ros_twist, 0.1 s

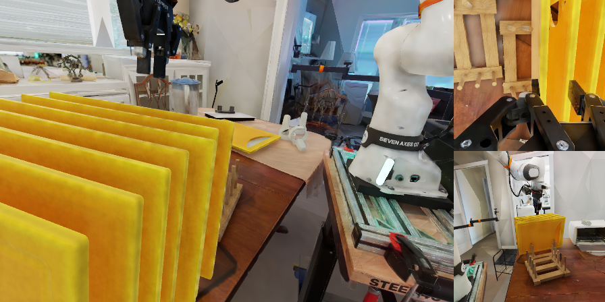R 498 316 384, -2 22 -98, 3 98 22, 37. Camera 258 657 420, 25 -88 -41, -95 -30 7

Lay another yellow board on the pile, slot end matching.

twist: {linear: {x: 0.021, y: 0.030, z: -0.134}, angular: {x: 0.00, y: 0.00, z: 0.00}}
gripper: {position: 0.038}
